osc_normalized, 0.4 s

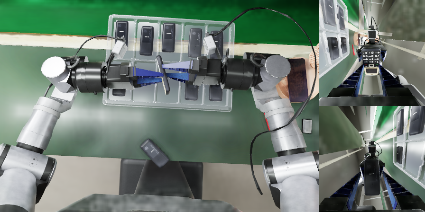R 356 -6 191, 9 99 -5, -14 -4 -99, 67. L 336 8 192, 10 -99 3, 13 5 99, 47. Camera 218 5 854, 5 0 -100, 5 -100 0

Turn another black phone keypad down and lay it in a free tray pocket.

[0.003, 0.006, 0.003, 0.001, -0.003, 0.004, 0.42, 0.002, -0.001, 0.002, 0.000, 0.000, 0.000, 0.43]
